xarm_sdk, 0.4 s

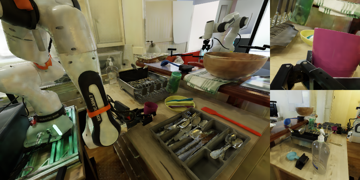R 477 -249 52, 100 5 1, 5 -98 19, 72. Camera 181 -646 425, 42 80 -44, 87 -49 -6
arm.set_servo_cartesian([476.6, -249.0, 52.1, 87.1, -78.8, 95.8])
arm.set_gripper_position(722)

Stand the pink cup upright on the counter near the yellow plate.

arm.set_servo_cartesian([476.0, -247.4, 49.8, 88.8, -79.7, 93.3])
arm.set_gripper_position(323)
